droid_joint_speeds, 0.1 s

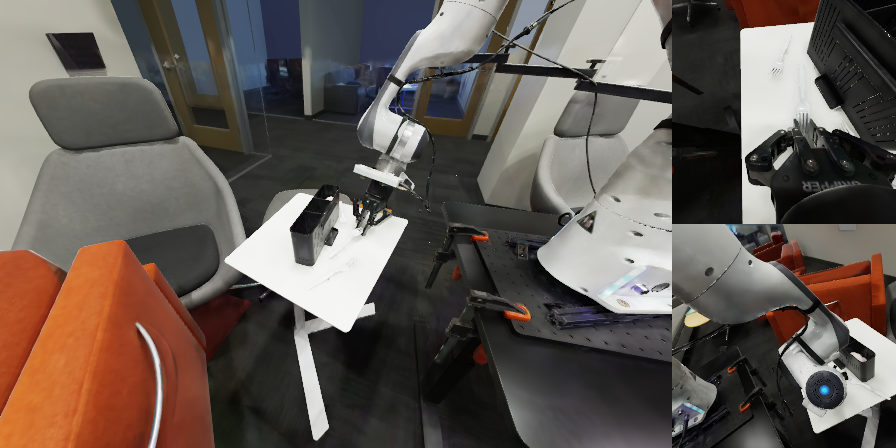R joints -53 45 18 -126 55 151 24, 438 -171 18, 29 55 -78, 89 -46 0, 21. Camera 426 391 468, 13 -78 -61, -98 -18 3

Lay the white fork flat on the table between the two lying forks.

[0.00, 0.01, 0.01, 0.00, 0.00, 0.01, 0.01, 1.00]
